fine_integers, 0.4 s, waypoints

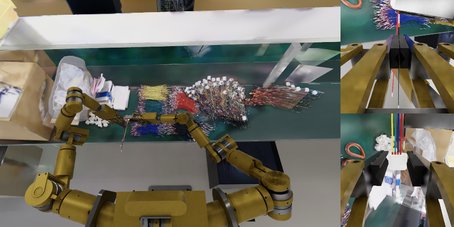R 486 237 190, 20 91 -37, 2 38 93, 28. L 435 257 208, -3 -37 -93, -4 -93 37, 1. Camera -14 -48 1226, 46 2 -89, -1 -100 -2
48582,23729,19020,1909,24767,16651,2838,43464,25696,20806,27642,-629,-261,69

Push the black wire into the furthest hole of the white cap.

48231,23924,19264,1928,24798,16733,0,43825,25661,20800,27646,-578,-146,48
